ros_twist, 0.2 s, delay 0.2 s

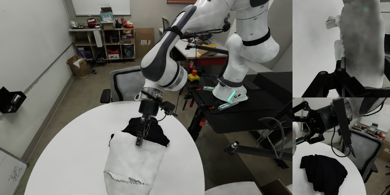R 630 372 264, 32 75 -58, 22 53 82, 60. Camera 641 609 694, -10 -76 -65, -99 12 1

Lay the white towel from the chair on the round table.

twist: {linear: {x: 0.003, y: 0.058, z: -0.108}, angular: {x: 0.13, y: -0.03, z: -0.05}}
gripper: {position: 0.022}
